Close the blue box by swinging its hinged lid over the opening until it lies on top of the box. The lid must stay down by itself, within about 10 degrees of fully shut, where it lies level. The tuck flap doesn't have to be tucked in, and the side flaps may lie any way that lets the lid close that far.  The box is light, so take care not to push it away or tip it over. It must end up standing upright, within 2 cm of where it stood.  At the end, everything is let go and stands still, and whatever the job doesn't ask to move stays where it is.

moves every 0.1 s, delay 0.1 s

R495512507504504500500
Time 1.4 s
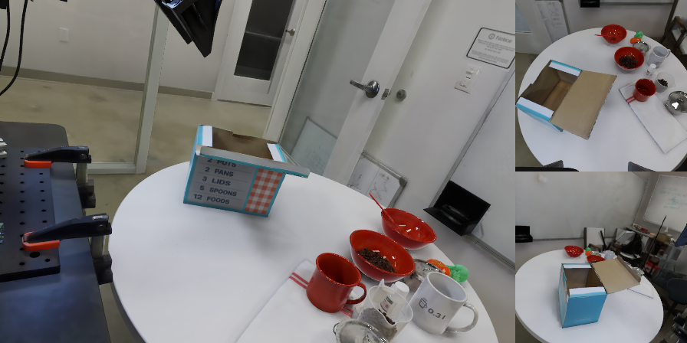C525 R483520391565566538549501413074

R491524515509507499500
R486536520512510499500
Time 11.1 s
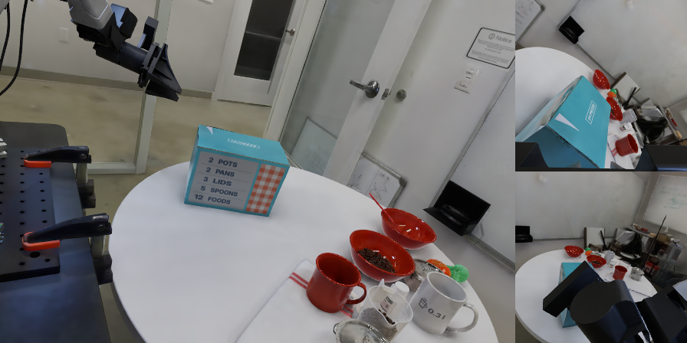C525 R468561460597519512522425438034

hold
hold
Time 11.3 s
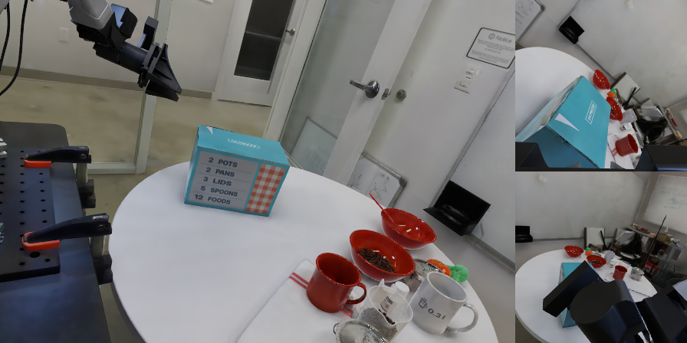C525 R468561460597519512522425438034

hold
hold
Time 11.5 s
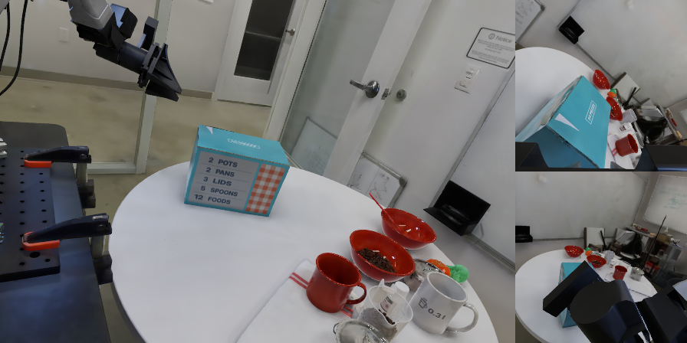C525 R468561460597519512522425438034

hold
hold
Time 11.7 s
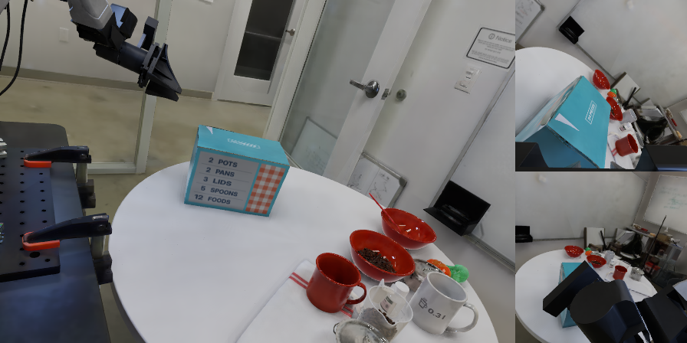C525 R468561460597519512522425438034

done
